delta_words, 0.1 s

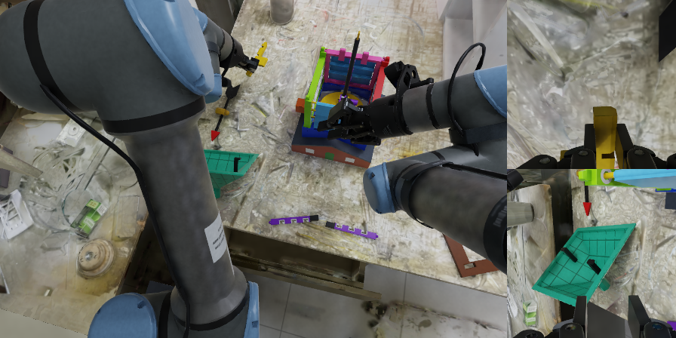R 77 620 352, -74 64 22, 61 77 -19, 30. L -111 772 666, 30 89 34, -87 11 49, 16. Camera 885, -12 91 40, 99 13 0

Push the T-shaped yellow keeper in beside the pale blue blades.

R right 0 close 1 L right 18 up 41 near 43 tipaway 3 cw 9 tipright 5 close 15
